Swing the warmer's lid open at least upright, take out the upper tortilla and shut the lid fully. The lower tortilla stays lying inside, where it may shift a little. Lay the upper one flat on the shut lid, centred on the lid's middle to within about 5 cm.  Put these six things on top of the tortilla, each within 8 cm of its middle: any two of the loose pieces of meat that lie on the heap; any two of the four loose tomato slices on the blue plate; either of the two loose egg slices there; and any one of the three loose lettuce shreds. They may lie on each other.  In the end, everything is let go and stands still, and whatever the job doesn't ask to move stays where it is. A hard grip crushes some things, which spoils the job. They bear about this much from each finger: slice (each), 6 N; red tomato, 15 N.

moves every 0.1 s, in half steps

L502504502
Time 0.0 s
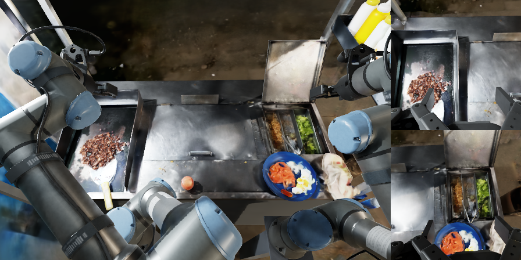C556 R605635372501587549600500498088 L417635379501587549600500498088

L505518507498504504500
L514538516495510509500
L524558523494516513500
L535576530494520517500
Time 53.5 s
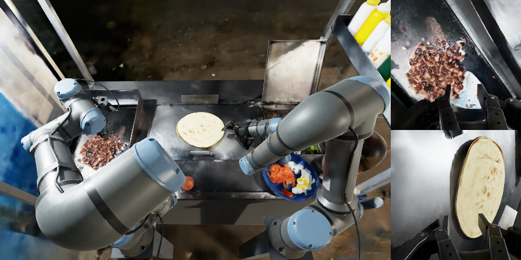C556 R534731401439571537440429537046 L392698377496600505581506442041

R502482498498500496500 L482502498496494498500
R502482498496500496500 L482502498
R502484498 L486500498498496498500
R502486498498500496500 L488500497
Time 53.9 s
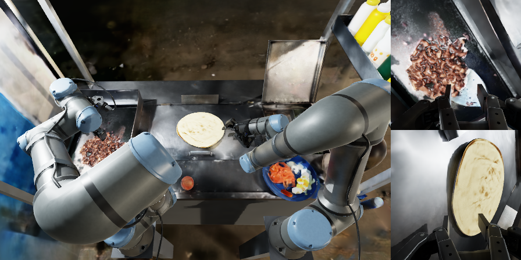C556 R534728400441573536438431538046 L389698376497600503583504444041

R502488500 L488500497498496498500
R502488498498500496500 L488502499
R502490498 L490502499
R502488500 L492502499498498500500
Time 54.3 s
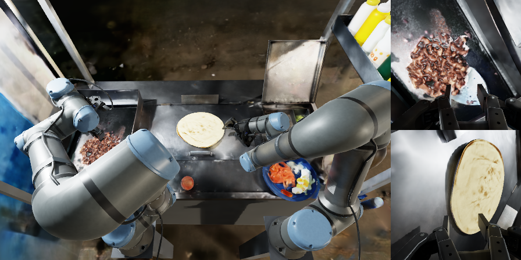C556 R535726400443574535437433539046 L388698376498600502584503445041

R500490500 L492500499
R500490500498500498500 L492500499
R502492500 L494500499498498498500
R502492500 L494502499
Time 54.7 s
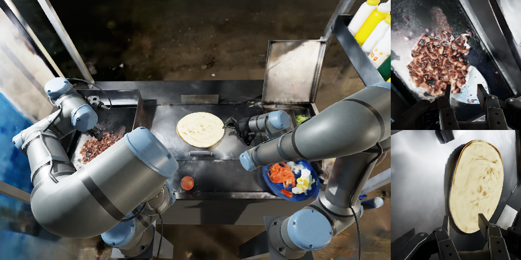C556 R535725400443575534436434539046 L386698376498600502584502446041

R500494500 L496502500
R500494500500500498500 L496502500
R502494500 L494502499500498500500
R502492500 L494500499
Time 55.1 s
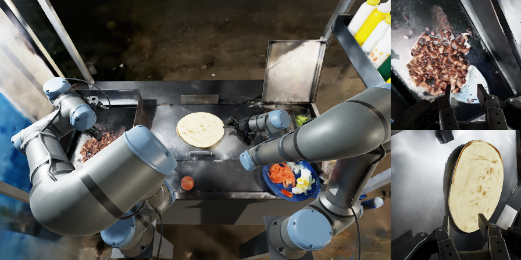C556 R535724400444576534435435539046 L385698375499600501585501447041

R500492500498500498500 L494500499
R500492500 L494500499498498500500
R500492500 L494502499
R502494500 L494500499
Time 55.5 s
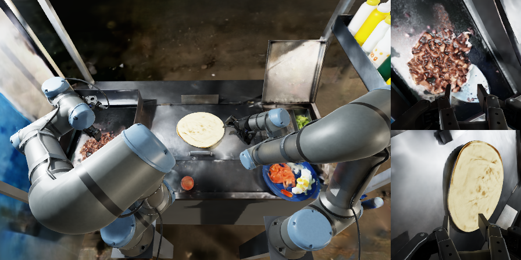C556 R535723400445576533435435540046 L384698375499600500585501448040

R502494500 L496500500
hold
hold
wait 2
R502496496498500498500
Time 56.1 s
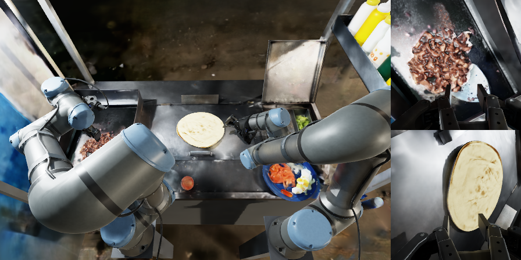C556 R535723400445577533435436540046 L384698375499600500585501448040

R512492485496502496500
R523484473493504491500
R538480454487506486500
R549476439484506482500
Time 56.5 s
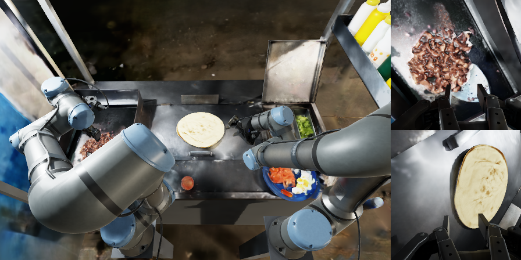C556 R540720394451582530432442545046 L384698375499600500585501448040

R559478426484508480500
R566480419484508478500
R570486418484508478500
R568490419486506480500
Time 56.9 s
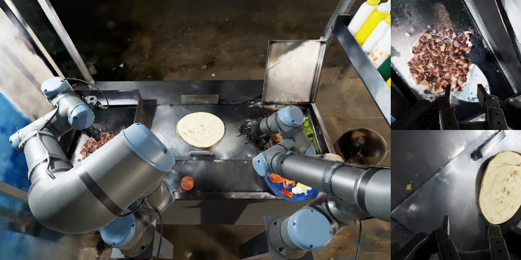C556 R551716382462589525428455553046 L384698375499600500585501448040

R561494427488506482500
R549498439489504487500
R533500462493502491500
R516502482
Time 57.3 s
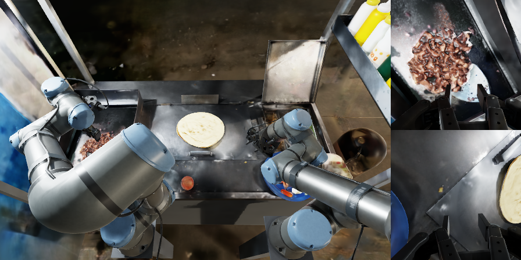C556 R560715370471594519426465557046 L384698375499600500585501448040

R505502495
hold
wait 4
R507504493498502498500
R524512471493504491500
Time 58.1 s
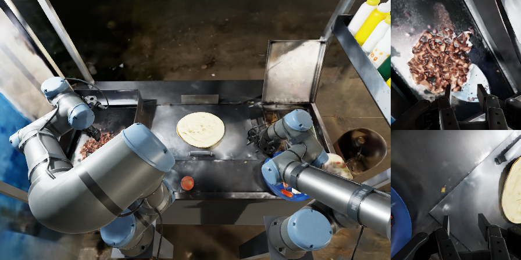C556 R562716369473594519426467558046 L384698375499600500585501448040

R547522439486506484500
R569532413482508478500
R584536399479510475500
R589538396479510473500
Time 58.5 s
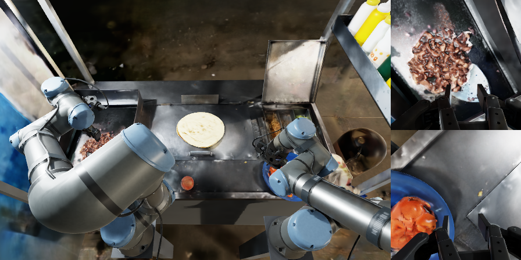C556 R574722353487599508425485565046 L384698375499600500585501448040

R586534403481510474500
R572530420487506476500
R548518449492504485500
R521508476497502494500
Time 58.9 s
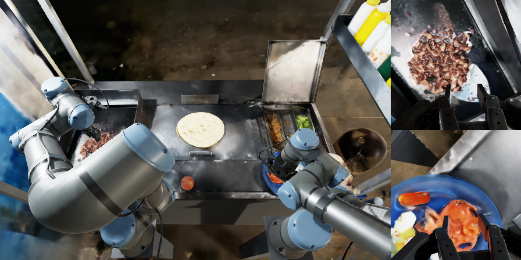C556 R586727340500600501427499568046 L384698375499600500585501448040

R505502495
hold
hold
hold
R500512500
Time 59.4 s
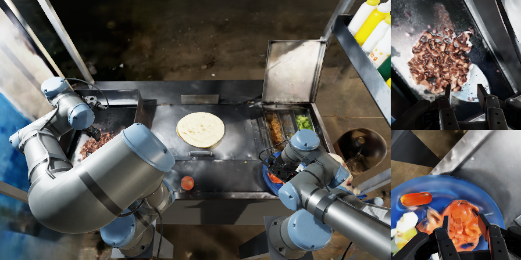C556 R586727340500600501427500569046 L384698375499600500585501448040

R500524500
R500532500
R500528500
R500520500
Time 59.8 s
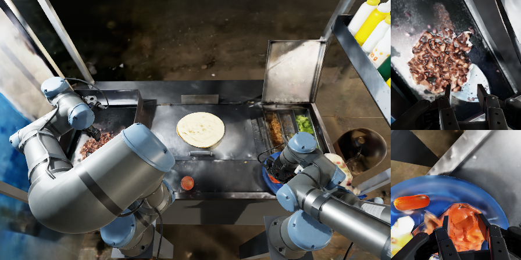C556 R586732340500600500427500569046 L384698375499600500585501448040

R500518500
R500516500
R500514500
R500508500
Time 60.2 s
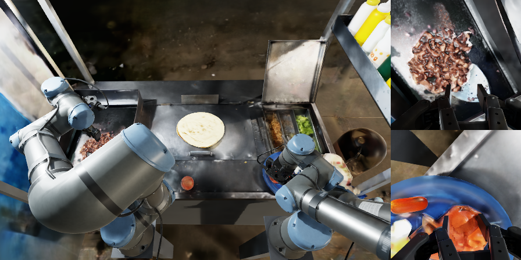C556 R586734340500600500427500569046 L384698375499600500585501448040

hold
hold
R500500500500500500492
R500500500500500500492
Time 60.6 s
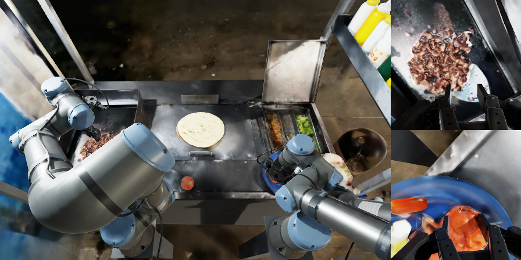C556 R586735340500600500427500569042 L384698375499600500585501448040

R500500500500500500492
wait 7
R500496500
R500492500
R500480500
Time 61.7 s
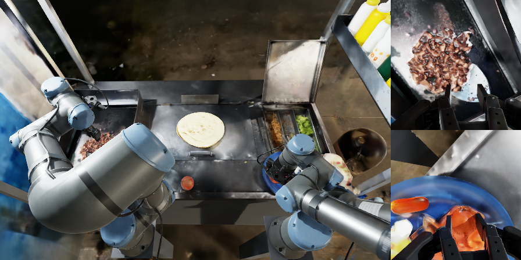C556 R586734340500600500427500569038 L384698375499600500585501448040

R500470502
R498464502
R498464502
R498468502
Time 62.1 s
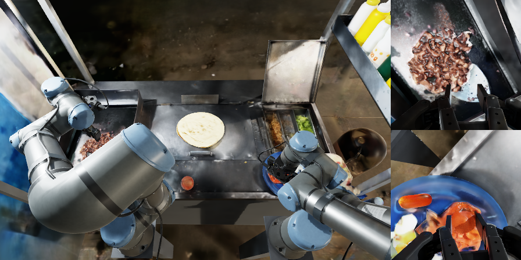C556 R586728340500600500427500569038 L384698375499600500585501448040

R500480502
R500492502
hold
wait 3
L490516503500498498500
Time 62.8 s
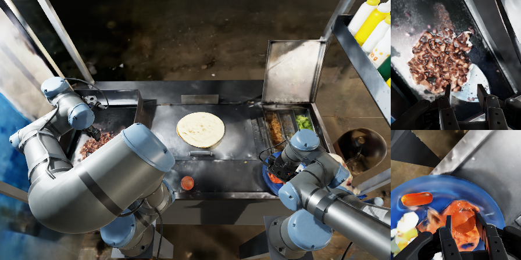C556 R586727340500600500427500569038 L384698375499600500585501448040

L463554510500496498500
L430602514500494498500
L410640510500492500500
L411652500500492500500
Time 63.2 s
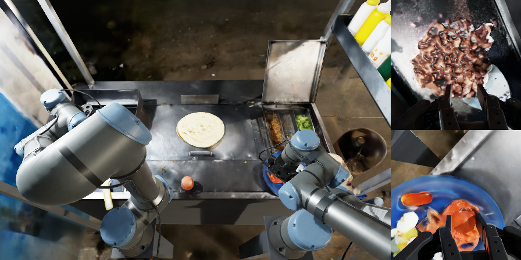C556 R586727340500600500427500569038 L371717377500600500587500451040

L428636492498492500500
L455594491
L481544494
L496512498
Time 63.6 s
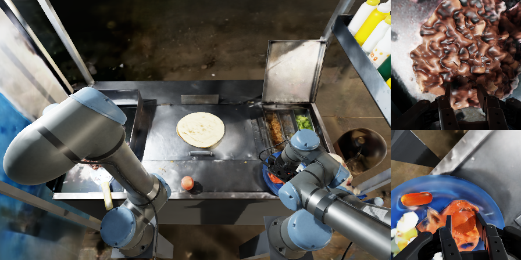C556 R586727340500600500427500569038 L363732376500600500589500454040

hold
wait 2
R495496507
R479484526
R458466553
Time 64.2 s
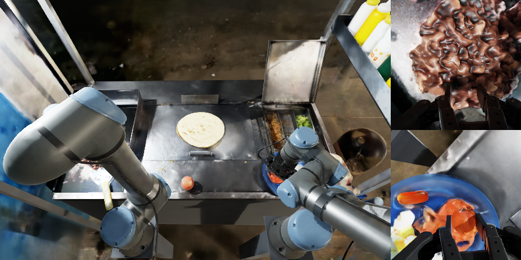C556 R584725343500600501427499569038 L363732376500600500589500454040

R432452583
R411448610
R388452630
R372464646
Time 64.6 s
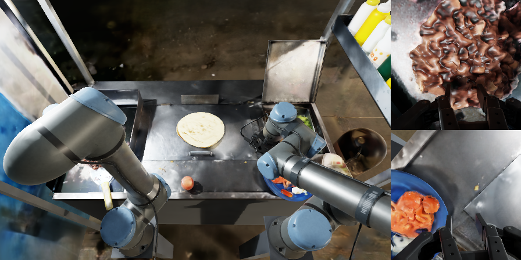C556 R567715364500600501427499569038 L363732376500600500589500454040

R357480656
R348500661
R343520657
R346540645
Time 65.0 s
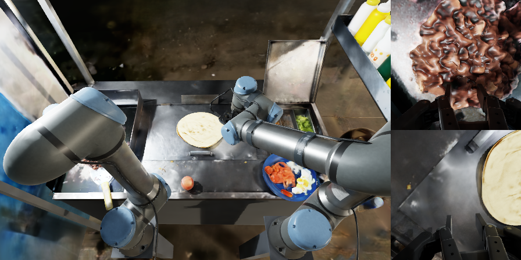C556 R539715393500600501427499569038 L363732376500600500589500454040

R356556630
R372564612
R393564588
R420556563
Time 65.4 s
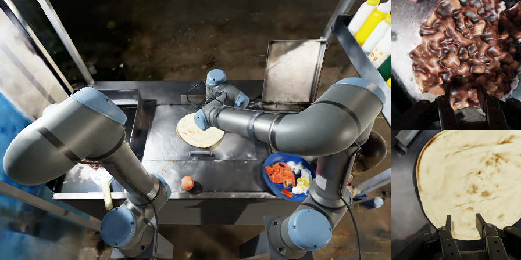C556 R517726413500600501427499569038 L363732376500600500589500454040

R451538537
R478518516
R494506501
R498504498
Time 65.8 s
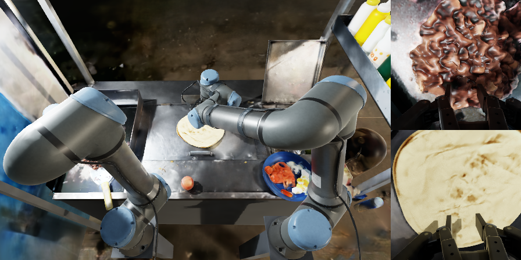C556 R512729417500600501427499569038 L363732376500600500589500454040

R500504498
R500504498
R500504498
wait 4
R511496495498502502500
R540480485498512504500
R582458469499528508500
R623436448501542512500
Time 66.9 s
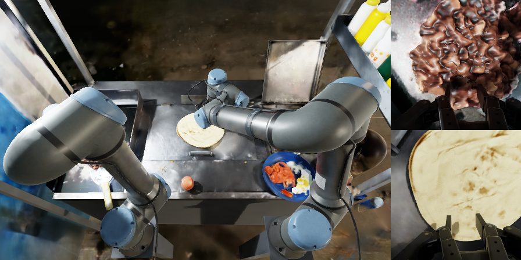C556 R522725412497600499435499576038 L363732376500600500589500454040

R652430425500552516500
R671430399498560520500
R678440376497568522500
R674456357497570524500
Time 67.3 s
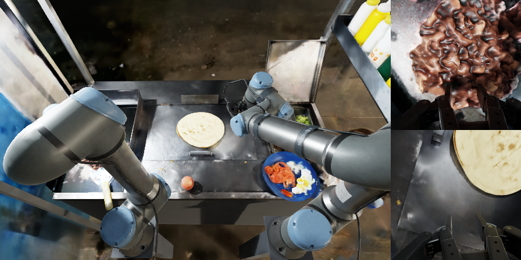C556 R549715396487599500464495593038 L363732376500600500589500454040

R659474343497570522500
R640494339495568522500
R615510342495564522500
R591524358495556522500
